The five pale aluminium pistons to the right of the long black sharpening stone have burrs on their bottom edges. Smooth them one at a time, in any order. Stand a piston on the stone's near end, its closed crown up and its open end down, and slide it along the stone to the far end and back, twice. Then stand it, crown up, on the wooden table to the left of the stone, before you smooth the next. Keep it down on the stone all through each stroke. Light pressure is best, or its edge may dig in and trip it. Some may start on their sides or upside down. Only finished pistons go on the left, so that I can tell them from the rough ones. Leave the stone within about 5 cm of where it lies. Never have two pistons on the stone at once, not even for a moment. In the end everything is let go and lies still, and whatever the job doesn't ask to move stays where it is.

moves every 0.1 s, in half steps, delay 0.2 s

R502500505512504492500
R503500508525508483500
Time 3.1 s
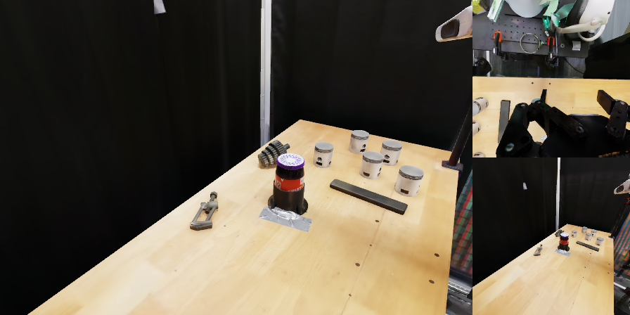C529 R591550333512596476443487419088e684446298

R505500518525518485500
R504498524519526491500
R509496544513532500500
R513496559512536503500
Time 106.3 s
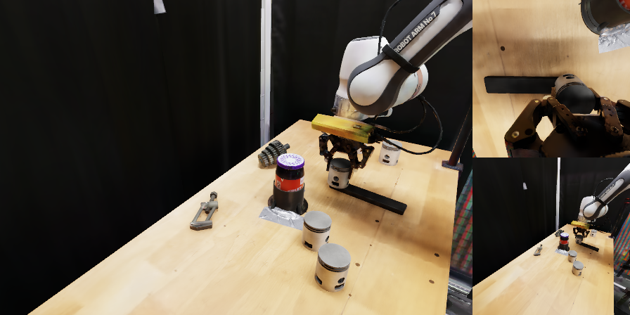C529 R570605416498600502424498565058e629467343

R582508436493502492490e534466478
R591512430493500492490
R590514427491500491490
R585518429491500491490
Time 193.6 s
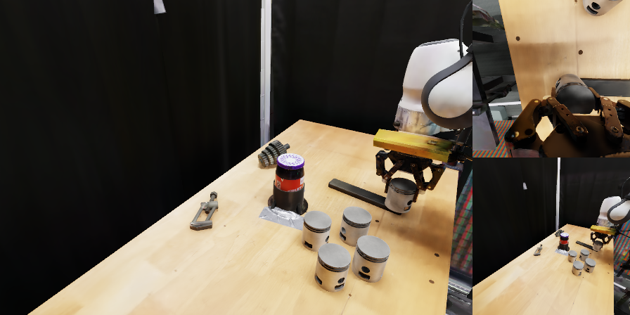C529 R598605389503600495427506568058e643453331

R447498553512502508490
R440496559513502506490
R445500554511500505490
R451502546508502506490
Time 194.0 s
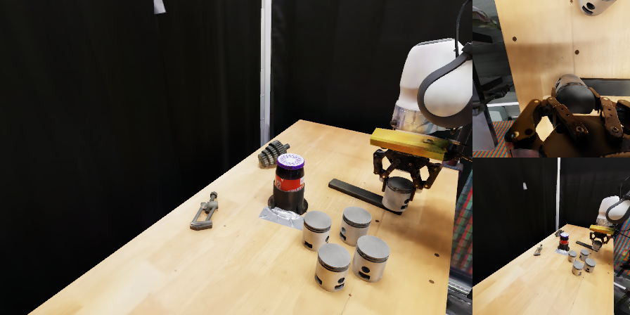C529 R595605392503600496427505568058e642454332

R450500547508502506490e471518515
R445500554510502507490
R445504552509500504490
R452500548508500506490
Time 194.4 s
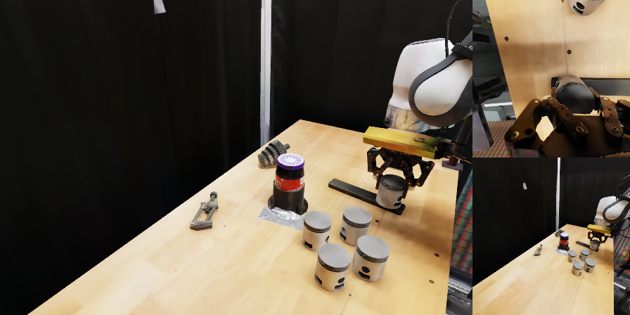C529 R593605394502600496427505568058e640455333

R452504546506500505490
R450504547508500506490
R450506547508500506490
R450506547508500506490
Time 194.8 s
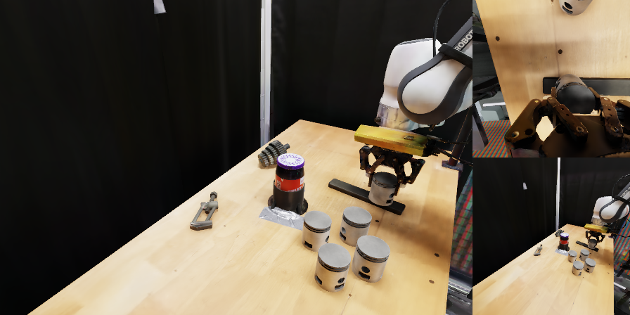C529 R590605396503600496427505568058e638456334

R449504549508500506490
R449500549508500506490
R449498549508500506490
R452502548508500506490
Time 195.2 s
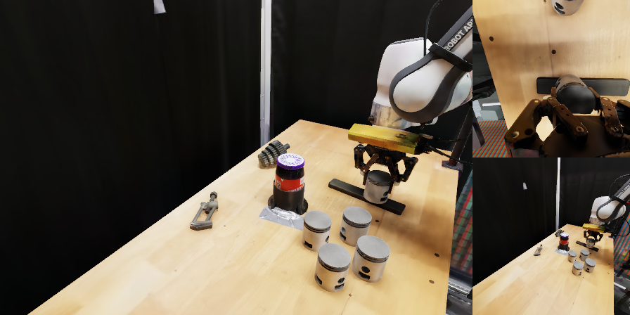C529 R587605399503600496427505568058e636458335

R448496551508500506490e477520516
R443496558508500506490
R445500552508500506490
R453504545506502505490
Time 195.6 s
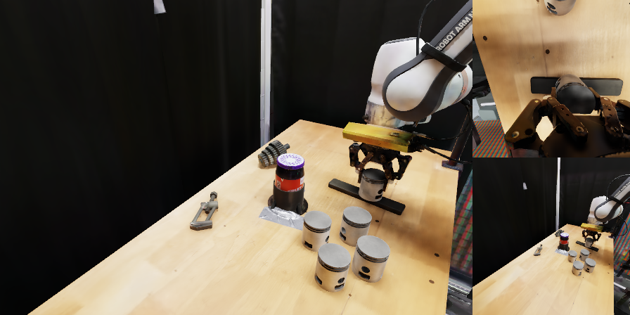C529 R585605401503600497427504568058e635459335

R456506544506502505490
R453506545506502507490
R452504546506502507490
R449508549507502508490
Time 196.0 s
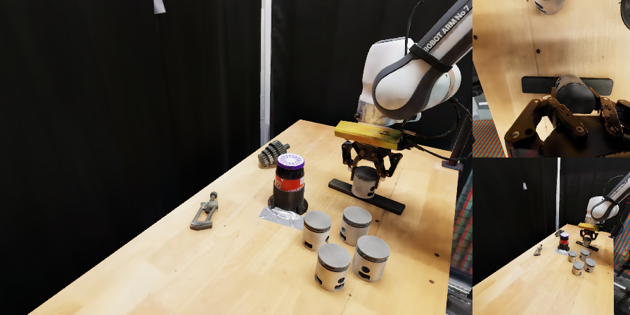C529 R582605404503600497427505568058e632461337

R449510549507502508490
R449510549508502506490
R448508551508500506490
R445506554510500507490
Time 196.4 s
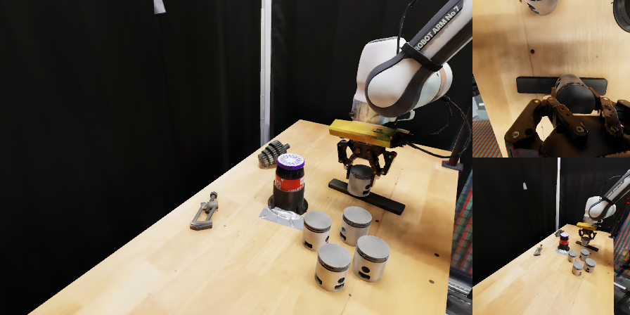C529 R580605406503600496427505568058e631462338

R445510554510500507490
R445510552509502509490
R446506550507502508490
R444506551509502509490
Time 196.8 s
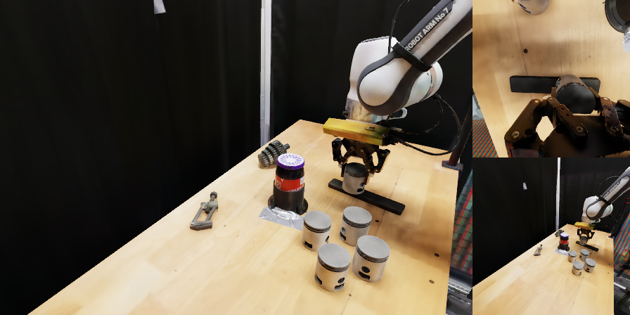C529 R577605409504600496427505568058e629464339

R445510552509502509490
R447510548507502508490
R446504550509502509490e479528521
R443506553509502509490
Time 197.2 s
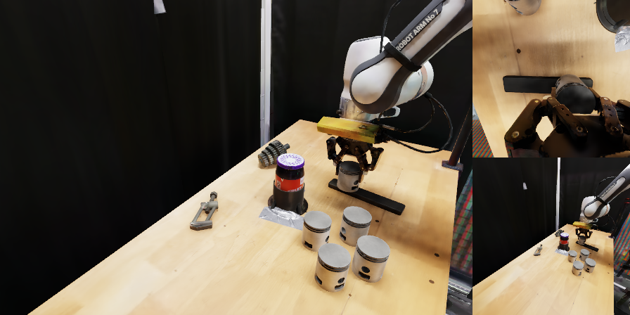C529 R575605411504600496427505568058e627466340

R448506551510502507490
R453510545507502508490
R454512543507502508490
R454514543507502508490
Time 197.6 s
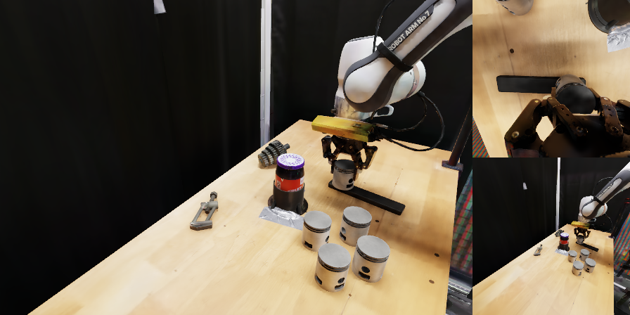C529 R572605414504600496427505568058e626468341

R453512545509502509490
R451510546509502509490
R453512545511502509490
R457512542509502509490
